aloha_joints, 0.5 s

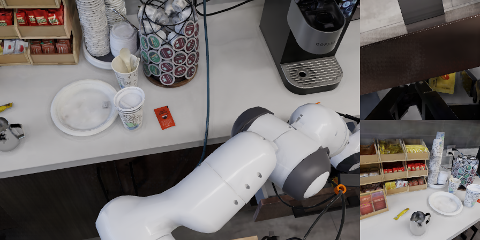R joints -59 68 -7 -75 12 144 -59, 298 -637 -149, -1 0 -100, 22 98 0, 49. Camera -212 -27 1107, 55 -8 -83, -14 -99 0
[-1.024, 1.195, -0.124, -1.311, 0.209, 2.505, -1.027, 0.56]

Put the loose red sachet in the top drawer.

[-1.012, 0.986, -0.099, -1.541, 0.205, 2.542, -1.056, 0.55]
